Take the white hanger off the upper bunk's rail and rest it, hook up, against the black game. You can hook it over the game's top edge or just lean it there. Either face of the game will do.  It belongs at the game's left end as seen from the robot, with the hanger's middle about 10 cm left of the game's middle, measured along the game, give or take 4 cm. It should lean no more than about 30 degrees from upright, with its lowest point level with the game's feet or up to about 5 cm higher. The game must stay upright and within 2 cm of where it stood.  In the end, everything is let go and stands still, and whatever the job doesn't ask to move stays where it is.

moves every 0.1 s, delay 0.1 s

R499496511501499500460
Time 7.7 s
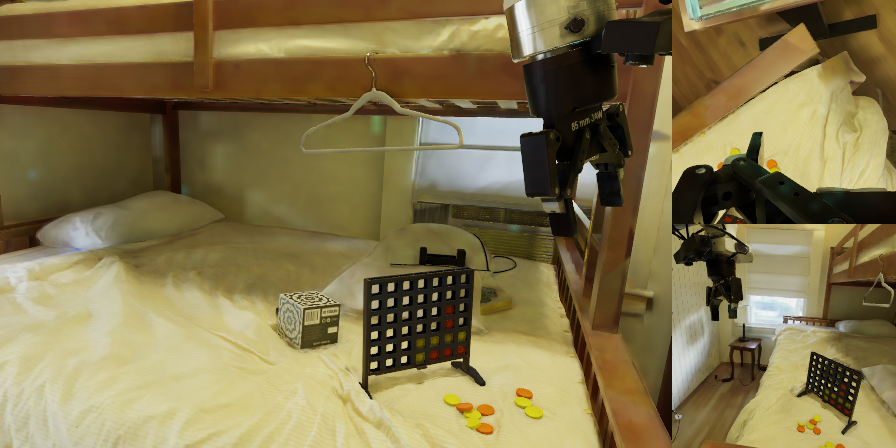C512 R566522361530595500421525444088e648454302

R499493523503497501460
R498488537505496501460
R497485548506495501460
R496483552506494501466
R495482554506494501475
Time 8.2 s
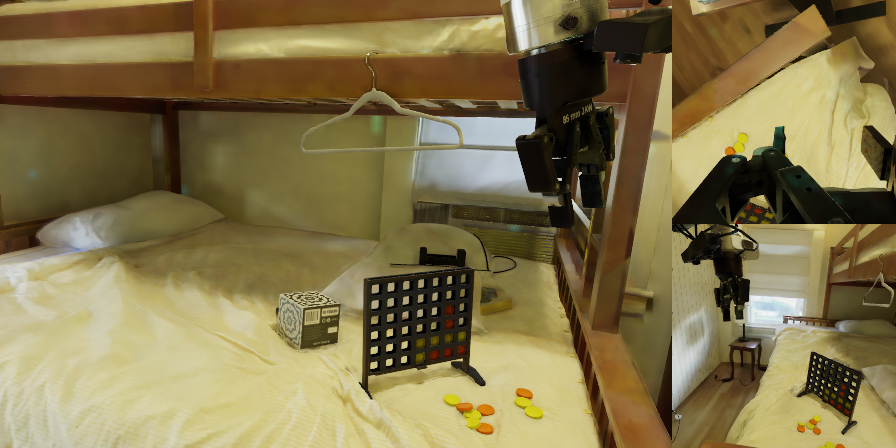C512 R566519369529596505422526443054e647453303

R494482554506494501484
R494482554506493501493
R495486541505495500500
R495485541505495500500
R495484544505494501500
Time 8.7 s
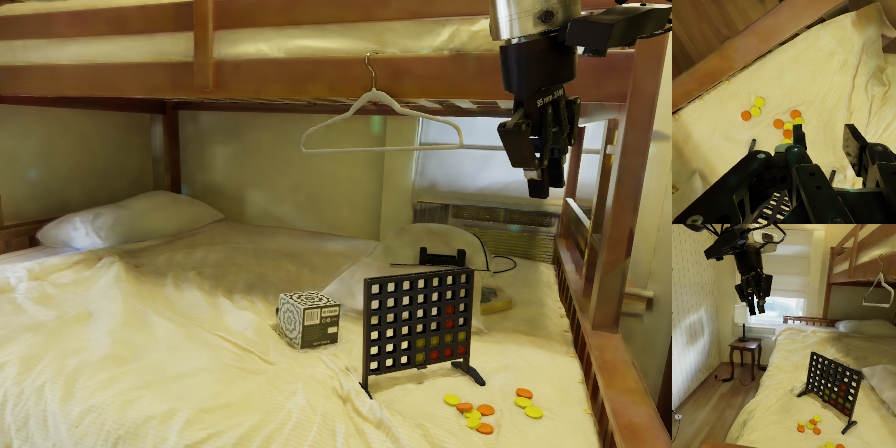C512 R565515386527596513425529441033e644452308

R495482550506493501500
R497486540505495501500
R497486541505495500500
R496485544506494500500
R496482550506494500500
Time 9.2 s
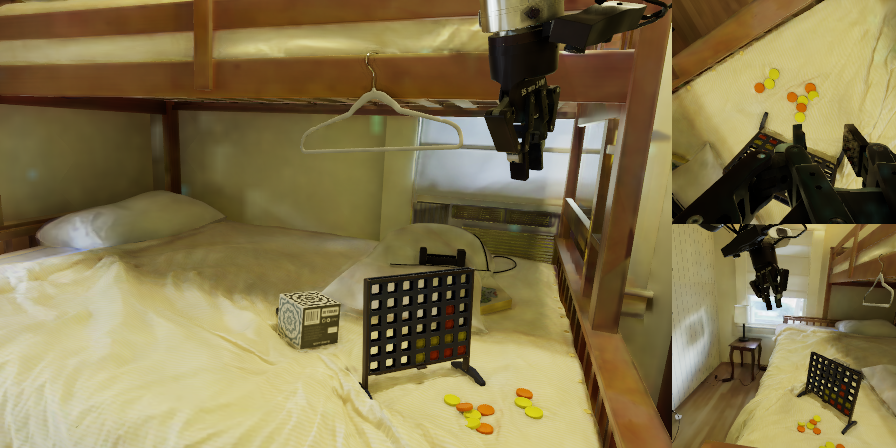C512 R564510399524595520428531438033e641452312

R497486540505495500500
R497485542505495500500
R496485545506494500500
R495482550506494501500
R497486540505495500500
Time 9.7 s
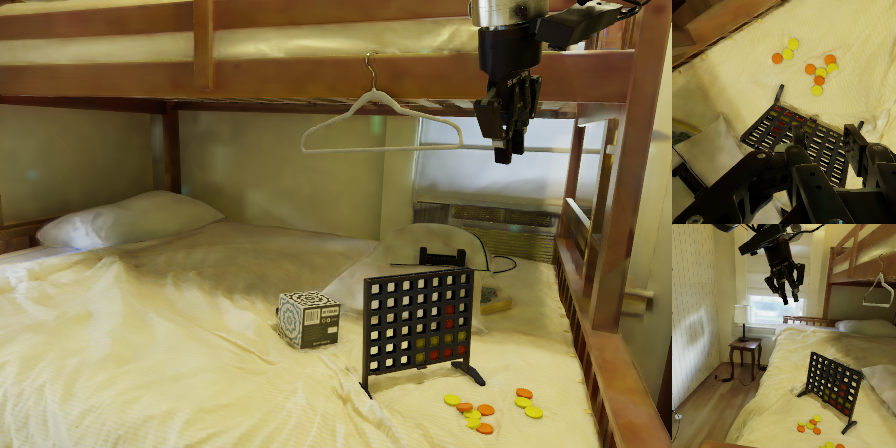C512 R562506413522594528431535437033e638452316

R497485542505495500500
R496484545506494500500
R496482551506493500500
R497485541505495500500
R497485542505495500500
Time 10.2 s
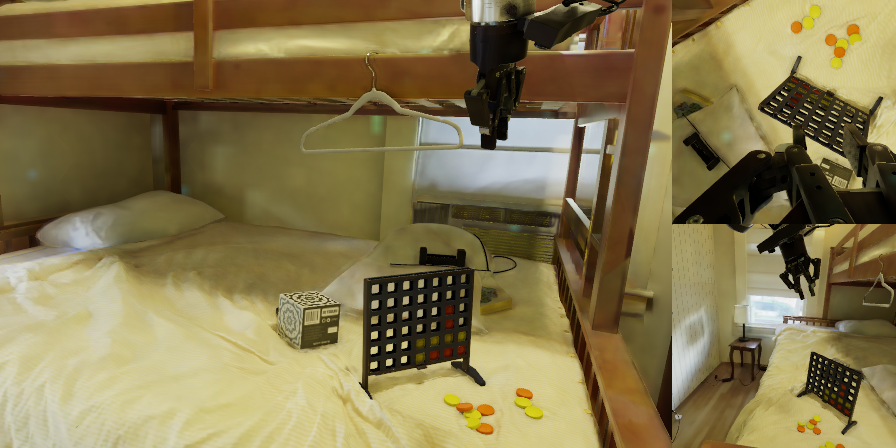C512 R561501427518592535434538435033e635452321

R496485545506495500500
R496482550507494500500
R497486541505495500500
R497485543505495500500
R496484546506494500500
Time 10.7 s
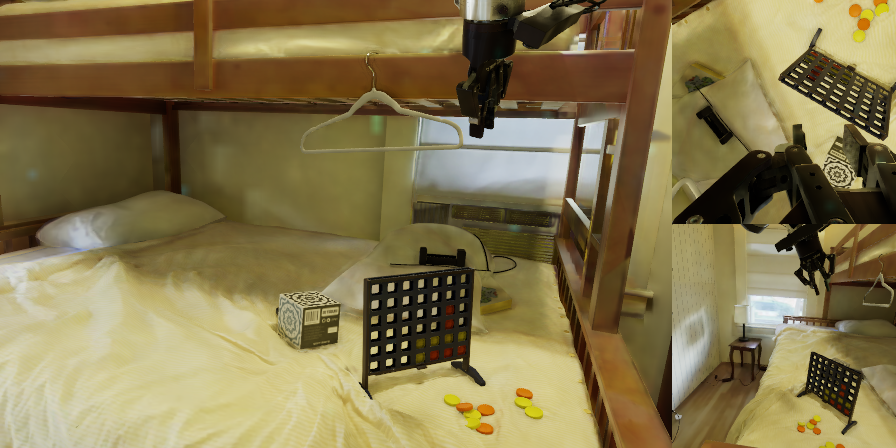C512 R560497441515590541436540435033e632452327

R496482551507494500500
R497485541505495499500
R497485543505495499500
R496484546506494500500
R496482552507494500500
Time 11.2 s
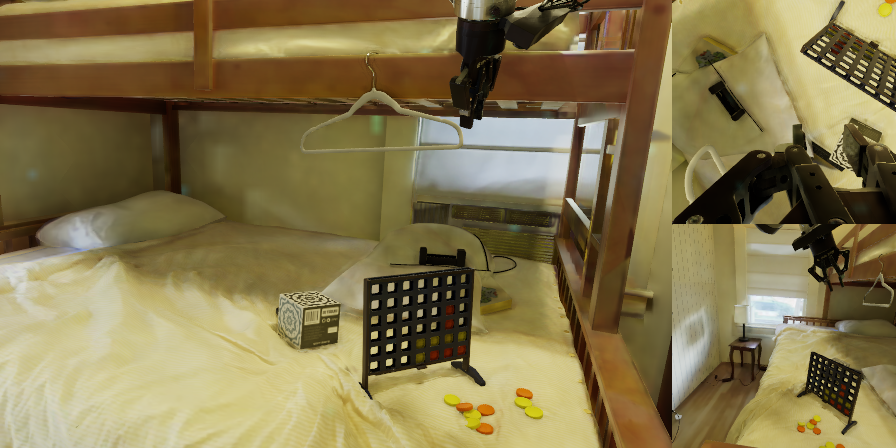C512 R559493454512588546439543434033e629454333

R498485542506495499500
R498485543506495499500
R496484545506494500500
R496481551507494500500
R498485542506495499500
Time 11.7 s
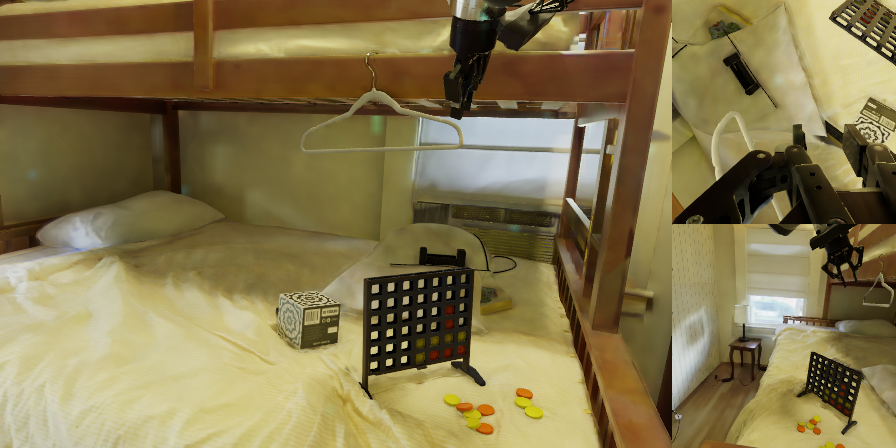C512 R558489468508585553442547433033e626456340

R497485544506495499500
R496484546507495500500
R496481552507494500500
R497484542506495499500
R497485541506495499500
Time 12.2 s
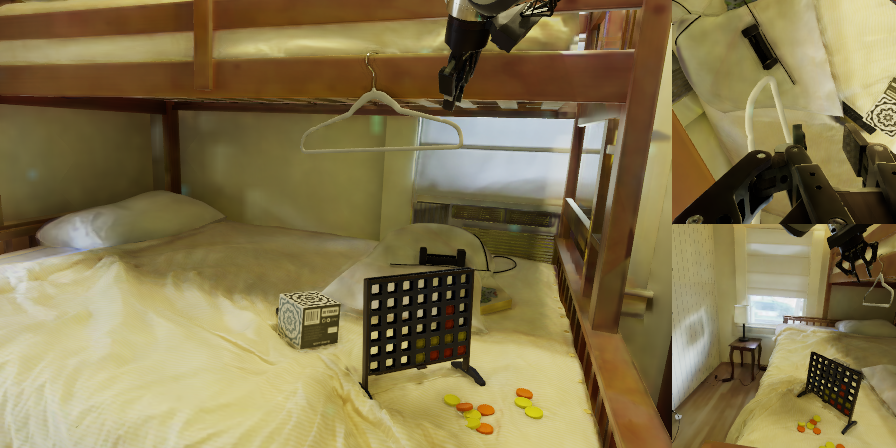C512 R558484482504581558445550434033e623459348

R495486539505496500500
R496486538505496500500
R497487535505496500500
R497489531504496500500
R497491523503497500500
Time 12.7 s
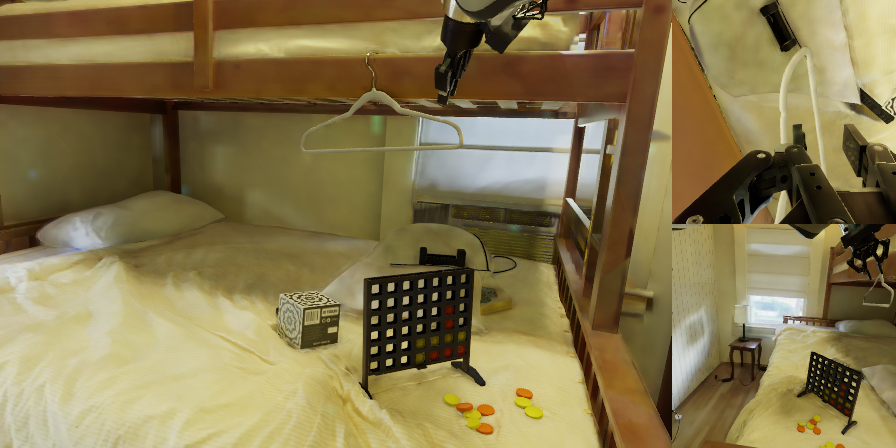C512 R557481493502578563447554434033e620463355

R497492520503497500500
R497492517503497501500
R497492517502497501500
R498493516502497500500
R498493516502497500500
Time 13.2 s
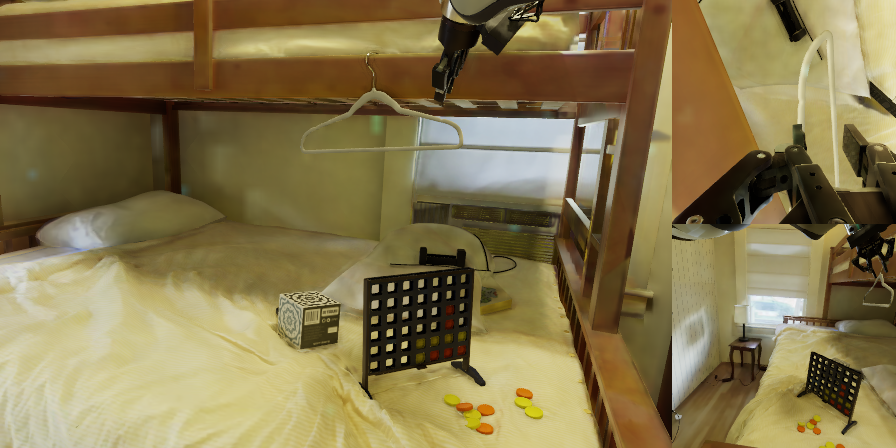C512 R556479498500576565448556435033e618466359

R498494516502497501500
R498495513501497501500
R498496511
R498496508
R498497506
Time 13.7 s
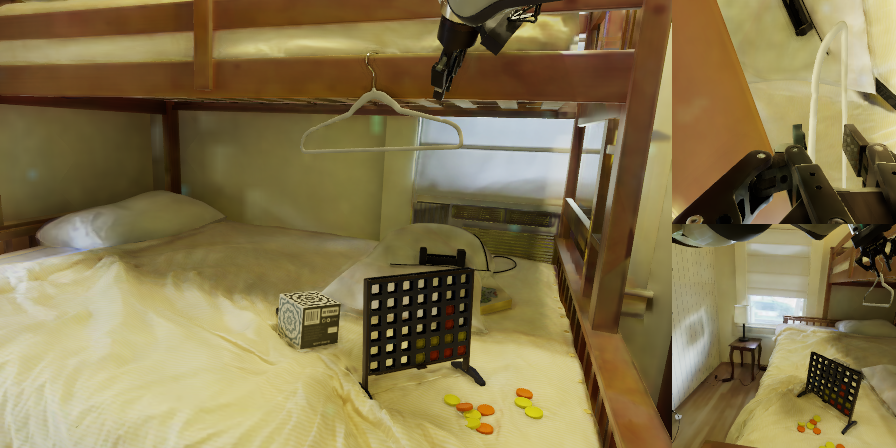C512 R556478501500575566449556435033e617468362

R498497504
R498498504
R499498503
R500499503
hold
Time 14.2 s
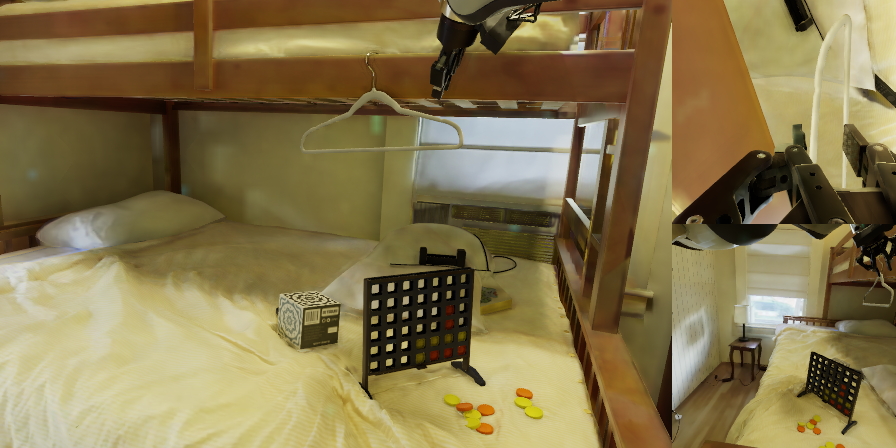C512 R556478502498575566450556434033e617468363

hold
hold
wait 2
R500509503
R501519507499501500500
R501529512499502500500
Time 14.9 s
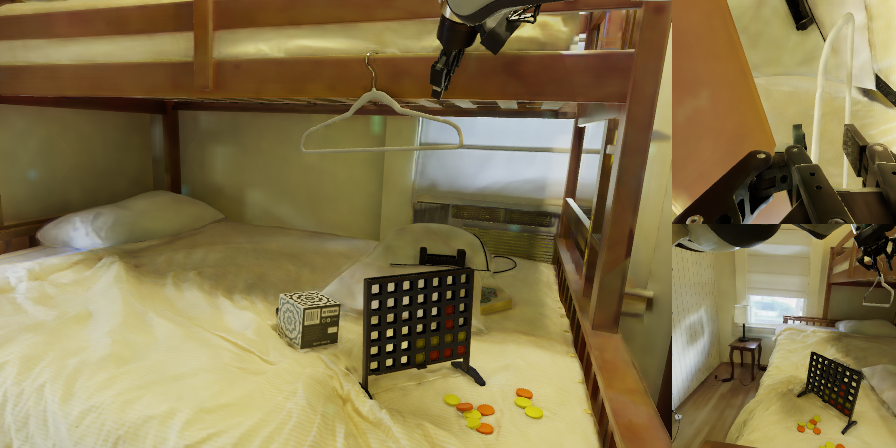C512 R556478503498575566450556434033e616469364

R501533515
R501529513499502501500
R501524512
R500518510
R500514509500502502500
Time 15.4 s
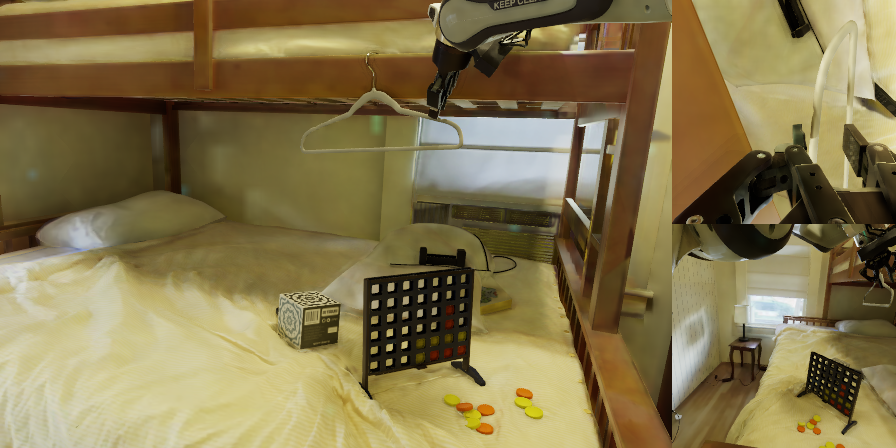C512 R556488508499577564450555433033e616472367

R499510507501502502500
R499508507501502502500
R499507506501502502500
R499507507
R499507507501502502500
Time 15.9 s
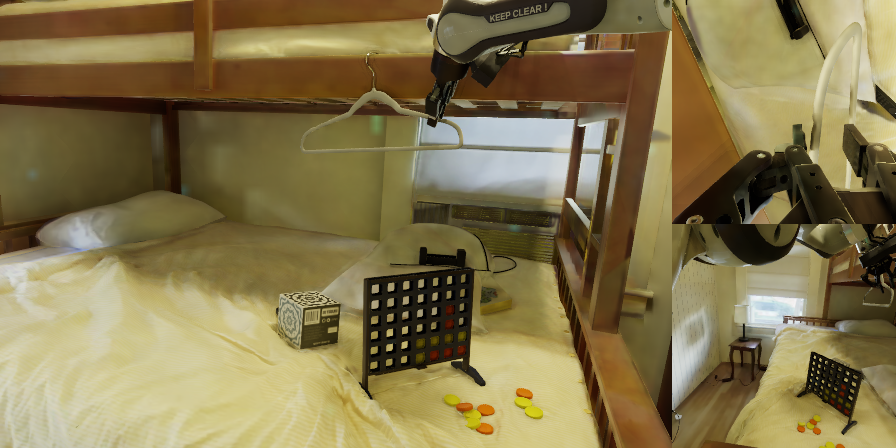C512 R556493511499577564450555433033e615473368

R499507508501502502500
R499504506501502502500
R499502505501502502500
R499500503
R499499502
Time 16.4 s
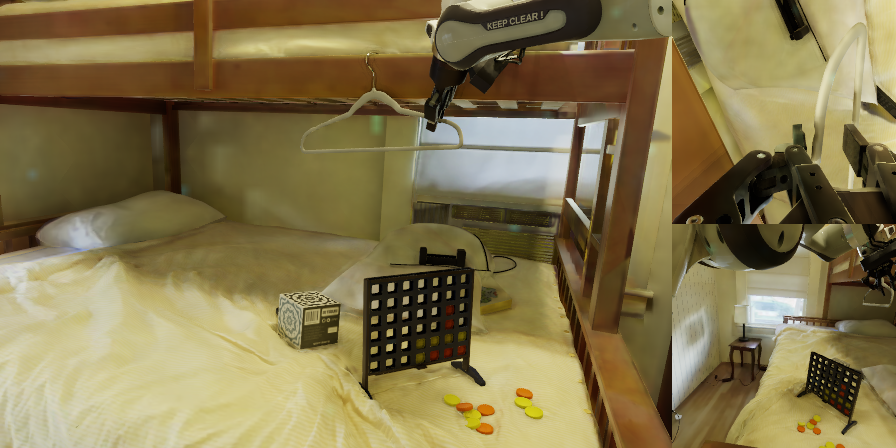C512 R556495512499577564450555433033e615475370

hold
hold
hold
hold
hold
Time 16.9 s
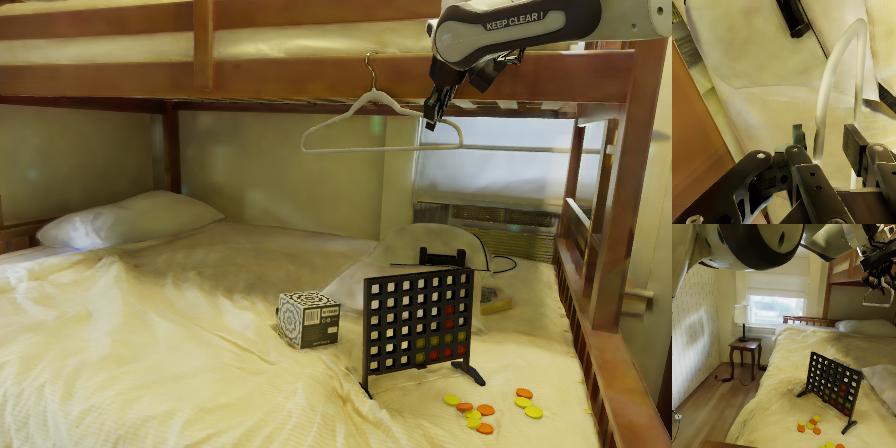C512 R556494513499577564448555434033e615475370

hold
hold
hold
R500500500500500500467
R500500500500500500467
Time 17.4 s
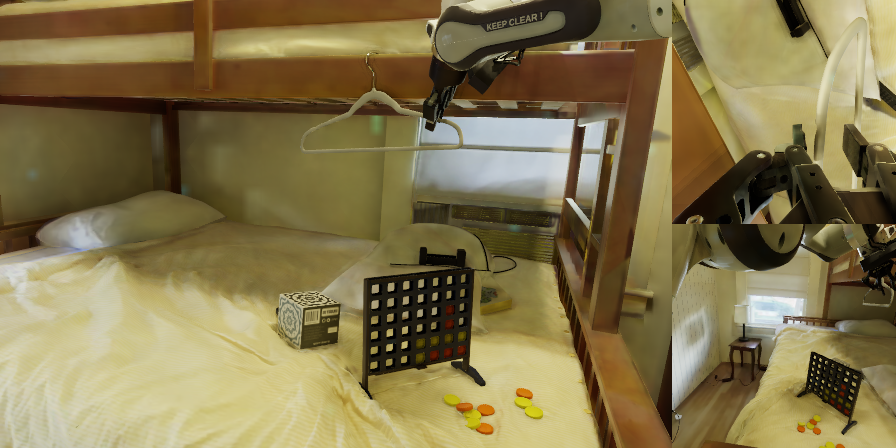C512 R556494513499576564448554434032e615475370

R500500500500500500469
R500500500500500500479
R500501499500500500487
R500502499500500499491
R500502499500500499492
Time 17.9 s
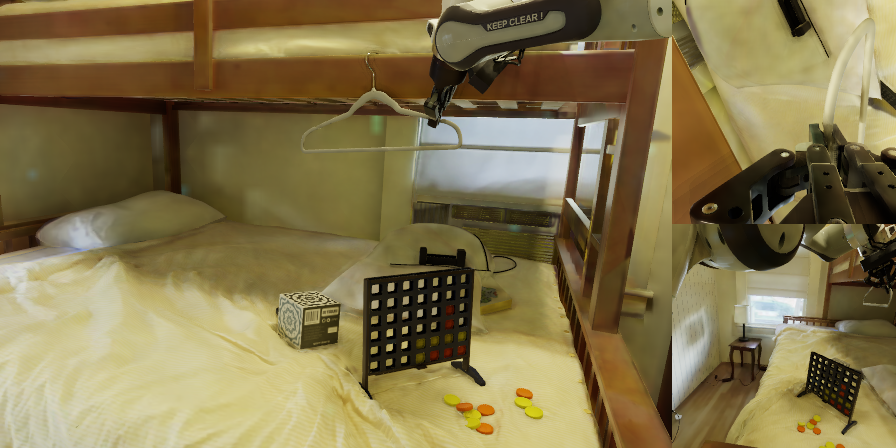C512 R556494513499576565448555435009e615475370

R500502499500500499492
R500502499
R500502499
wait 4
R500497494496499502492
R499492490492498505492
R504483487490496507492
R509474485489495509492
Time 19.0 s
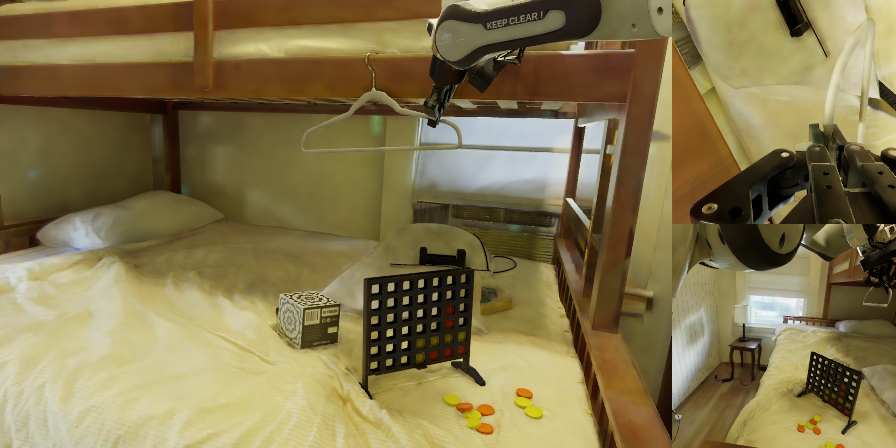C512 R556494512498577563447553434009e615475370

R516468488492494508492
R521464489494493508492
R522470482496492507492
R522477475497491507492
R518485461497491505492
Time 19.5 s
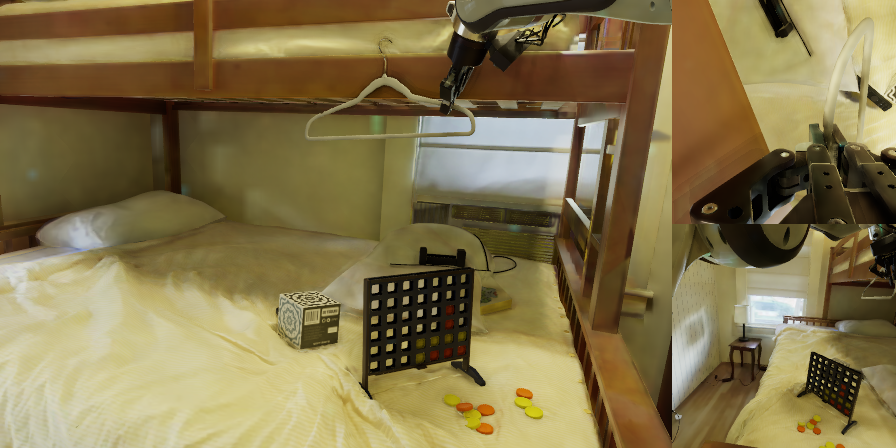C512 R562486509489581557447544427008e619473369

R513491450498491504492
R508494448498492503492
R506504445498491503492
R506513446499490503492
R508520448499489504492
